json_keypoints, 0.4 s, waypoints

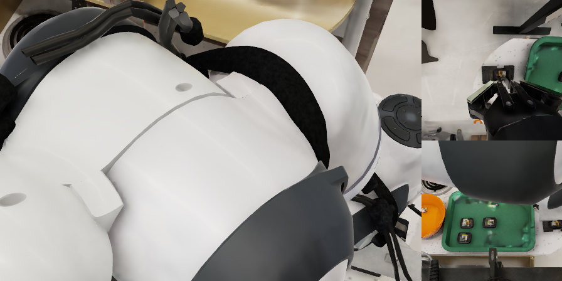R 546 -267 26, 0 0 -100, -9 100 0, 17. Camera 153 -209 954, 44 18 -88, 38 -93 0
{"arm": {"points": [545.5, -266.8, 145.8, 547.2, -285.6, 25.9, 544.0, -249.0, 25.7]}}

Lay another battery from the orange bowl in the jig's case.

{"arm": {"points": [548.6, -269.5, 148.9, 549.6, -282.1, 28.8, 547.4, -255.2, 29.0]}}
